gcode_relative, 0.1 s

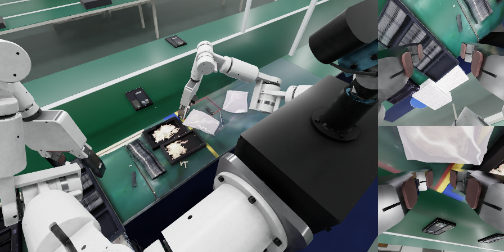R 629 -112 14, 22 12 -97, -47 88 1, 49. L 445 435 217, -5 -2 -100, -66 -75 5, 102. Camera -24 318 832, 52 -38 -76, -59 -81 -1

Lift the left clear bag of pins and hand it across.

T1 G91 G1 X0.0 Y0.0 Z0.0 A0.0 B0.0 C0.0 S45.0
